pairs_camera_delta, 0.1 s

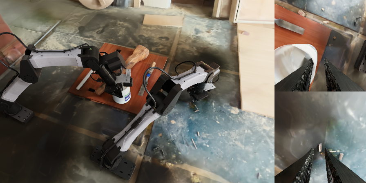R 318 37 909, 13 51 85, 44 74 -51, 30. L -83 12 814, 40 65 65, -3 72 -70, 30. Camera 776, -1 -60 -80

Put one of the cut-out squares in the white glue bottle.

R: position x=+4 y=+7 z=+9 rotation rx=+1.0 ry=+1.8 rz=+1.6 grip=-1 | L: position x=-1 y=-7 z=+9 rotation rx=+2.4 ry=-0.9 rz=-0.4 grip=+1
